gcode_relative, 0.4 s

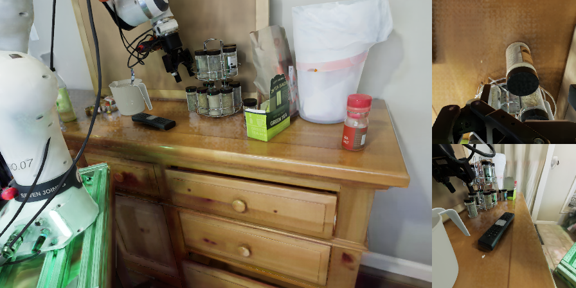R 416 421 121, 21 -22 -95, 71 70 0, 87. Camera 222 -590 354, 24 86 -45, 94 -32 -10

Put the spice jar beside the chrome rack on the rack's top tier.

G91 G1 X-0.4 Y0.0 Z-0.1
